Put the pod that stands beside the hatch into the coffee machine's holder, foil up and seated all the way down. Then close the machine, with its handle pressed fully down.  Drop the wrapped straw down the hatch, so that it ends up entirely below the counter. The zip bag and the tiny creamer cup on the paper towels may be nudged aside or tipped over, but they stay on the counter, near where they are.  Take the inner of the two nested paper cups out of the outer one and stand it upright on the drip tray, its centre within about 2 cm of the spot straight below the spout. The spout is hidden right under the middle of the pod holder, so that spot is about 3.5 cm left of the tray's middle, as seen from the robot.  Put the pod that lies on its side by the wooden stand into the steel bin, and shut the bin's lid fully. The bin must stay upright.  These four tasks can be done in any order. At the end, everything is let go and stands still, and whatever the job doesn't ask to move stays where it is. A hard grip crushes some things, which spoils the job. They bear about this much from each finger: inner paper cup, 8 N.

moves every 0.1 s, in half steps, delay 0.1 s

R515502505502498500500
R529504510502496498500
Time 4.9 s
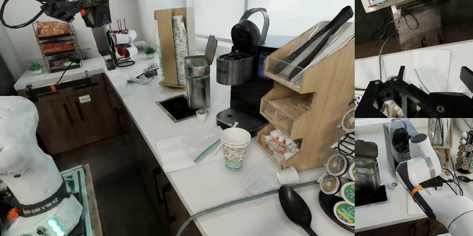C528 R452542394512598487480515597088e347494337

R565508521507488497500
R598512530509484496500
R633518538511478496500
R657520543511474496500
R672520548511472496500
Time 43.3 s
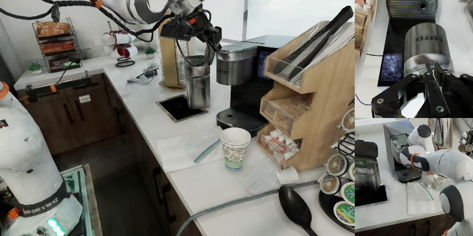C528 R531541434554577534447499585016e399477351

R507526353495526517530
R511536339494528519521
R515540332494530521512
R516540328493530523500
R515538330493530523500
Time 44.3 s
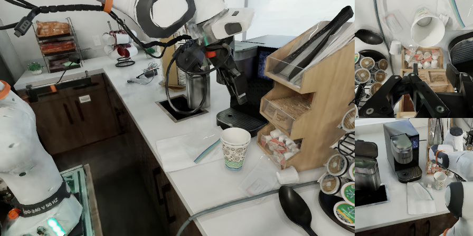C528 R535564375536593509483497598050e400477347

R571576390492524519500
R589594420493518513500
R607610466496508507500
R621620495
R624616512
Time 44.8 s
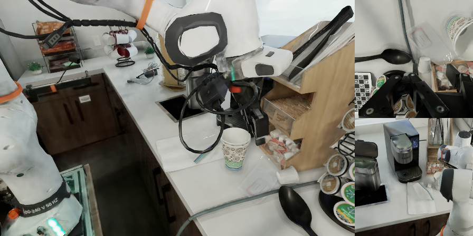C528 R543584357524597501497500600050e416480354

R622608520
R605576517501498494500
R588548511501498494500
R566512505504496493500
R551488500504496493500
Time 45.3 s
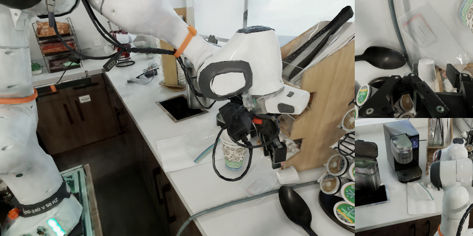C528 R556605361522597498498502600050e436489364

R539474499505496493500
R533472498505496493500
R529474500505496493500
R526476501505498493500
R520480500505498495500
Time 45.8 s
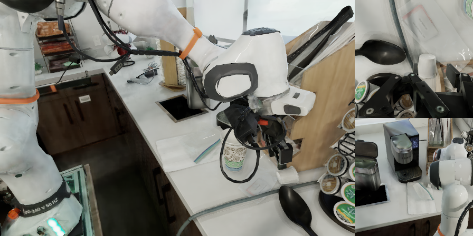C528 R559605361524597499497502600050e439490365

R514486501
R506494501
hold
hold
hold
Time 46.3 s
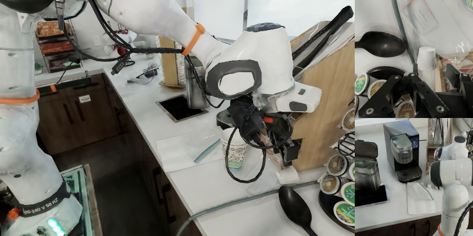C528 R562603361526597501496500600050e439490364

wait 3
R500514500
R504526499
R508542500500502500500
R513554498
R515558497
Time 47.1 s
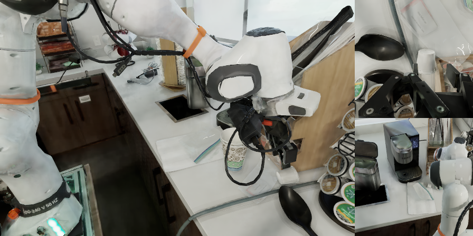C528 R562606361525597501497499600050e440491365

R515558497
R517556497
R516552499
R516544499
R516538499
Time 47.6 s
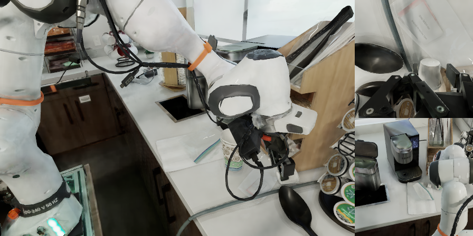C528 R562617361525597501497499600050e445495366

R516524499
R515512499
R513502498
R512498500
R510498500
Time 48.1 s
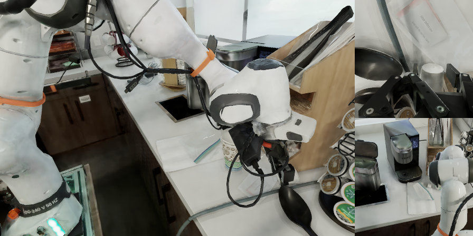C528 R563621361525597501498500600050e448498367

R510498500
R508500500
R506500499
hold
hold
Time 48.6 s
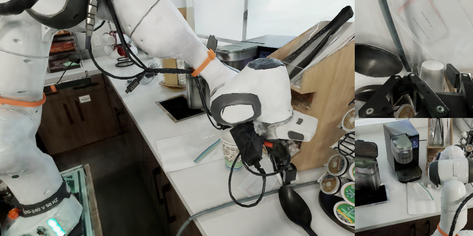C528 R564621361526597501497500600050e448498366

hold
R500502500500502500460
R500502500500502500460
R498500500500502500460
R498500500500502500462
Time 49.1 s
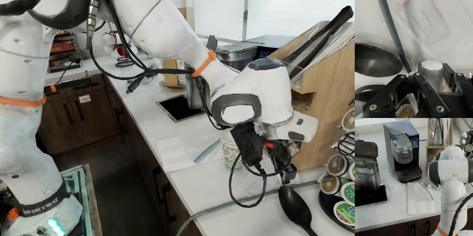C528 R564621361526597501497500600035e449498367

R498500502500502500467
R498500502500502500467
R496484497500502500468
R497468495
R496444491
R490420488
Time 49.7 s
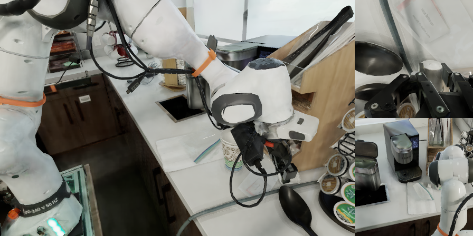C528 R565620360527596501497500600032e448498366

R474402485
R459394482
R427378476499500506490
R398366470498500508490
R370360474500502508490
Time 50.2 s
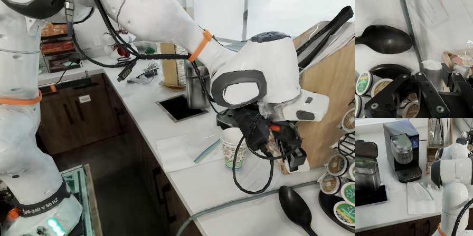C528 R565604356529596500497500600032e440492363

R354356484501502506490
R345366520
R342380555504500503490
R348408597504500501490
R357430625502500498490
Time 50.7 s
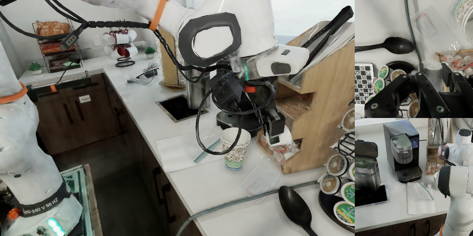C528 R548579357529596500498501600032e418480355

R364448642
R369458646500502498490
R376460643
R379460637496504497490
R386458634496504497490
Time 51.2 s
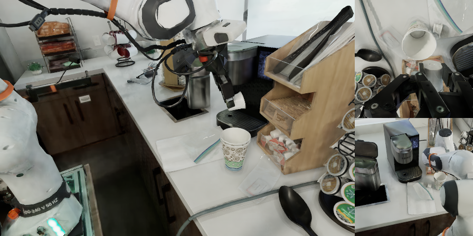C528 R529569387531595502497498600032e400477351

R390458633495504495490
R400460633495504495490
R408462635495504495490
R420466637494506497490
R432464639494506497490
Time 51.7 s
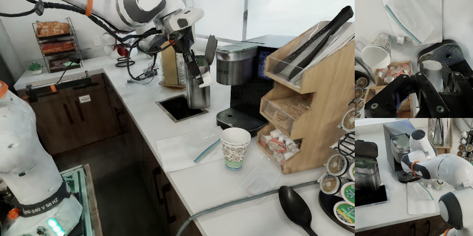C528 R512562418534594503497497600032e393477352

R449466645494506497490
R462472652492506498490
R475478658492506498490
R484482664492506498490
R497486671492506498490
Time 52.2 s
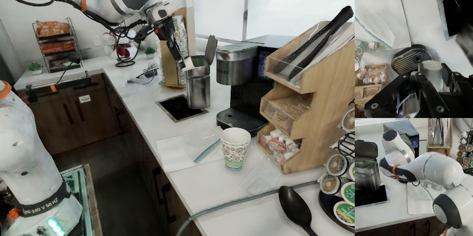C528 R500556449537593504497497600032e397477359

R507488673492506498490
R529492675494506501490
R547494676493506503490
R572500671493508503490
R591506671493508503490
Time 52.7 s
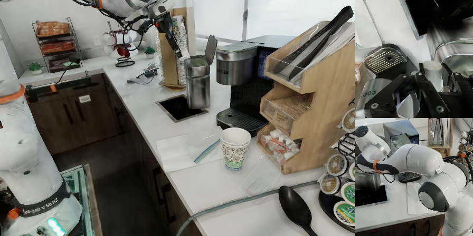C528 R499553481537593504497497600032e413483376

R597510658493508503490
R596510645495506503490
R578490609498506500490
R572458588503506494490
R563434565505506493490
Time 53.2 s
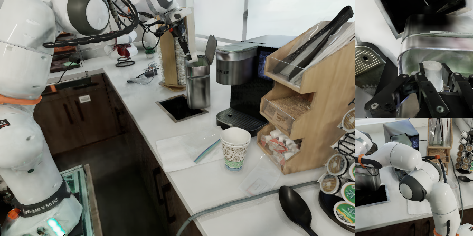C528 R511562506532595500498501600032e432502399

R536450534499504494490
R518474520495502495490
R510492510493500495490
R506496503493500495490
R505494497493498495490
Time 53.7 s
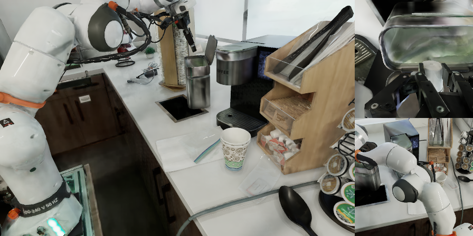C528 R516556512533594503500497600032e435512408

R504492493493498496490
R502492492493500496490
R501494496
hold
hold
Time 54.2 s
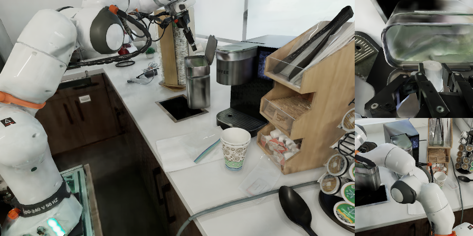C528 R517555512535594500500500600032e435514410

hold
hold
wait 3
R498514498502500502490
R498530498501500506490
R498566498500500510490
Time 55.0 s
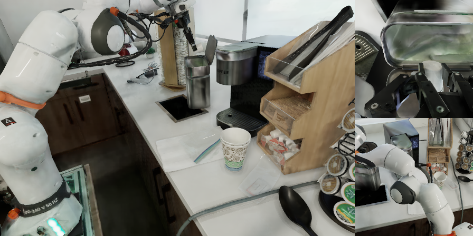C528 R517556512535594499500501600032e436516410

R498596500501498516490
R497620504504498521490
R498630508506498522490
R500630508506498520490
R500628510507498518490
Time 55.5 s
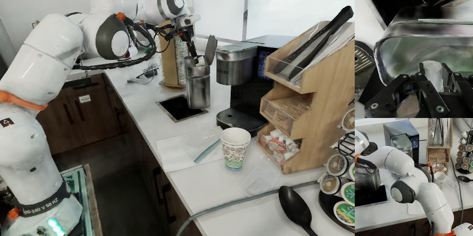C528 R518573511527596497500503600032e438519411

R500622510507500516490
R500618512507500516490
R500592512508500512490
R498570512508500510490
R496538511509500508490
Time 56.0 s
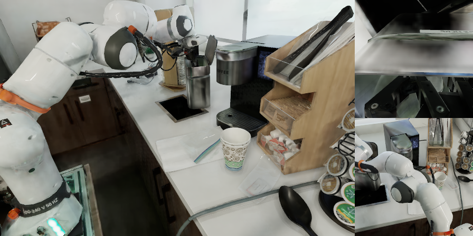C528 R520597511520598496500504600032e443526412

R492516511509500506490
R492502511509500506490
R490498510509500506490
R490500510507500505490
R492498509507500505490
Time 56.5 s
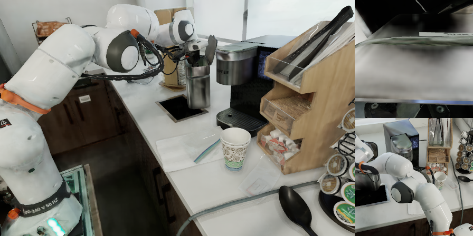C528 R520599511519598497500503600032e443528412

R493500505506500503490
R495500503
R496500499
R495500495
R495496495
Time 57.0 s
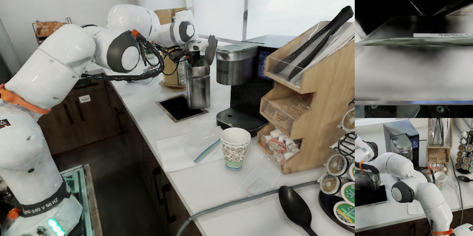C528 R520599513517599500500500600032e444527411

R497496495
R499496496
R498496498
R500500498
hold
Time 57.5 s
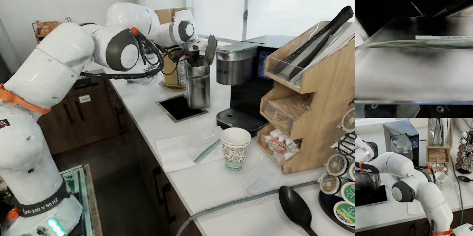C528 R519598512517598500500500600032e444526411

R502502500500500500526
R502500500500500500526
R502500500500500500526
R502500500500500500518
R500500502500500500510
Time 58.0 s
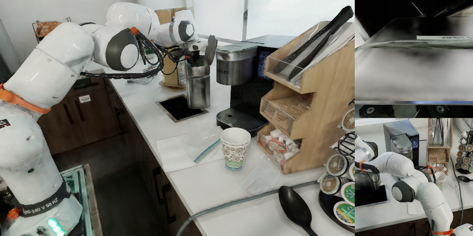C528 R519598512517599500500500600052e444526411

hold
hold
hold
hold
R500482502500500498500
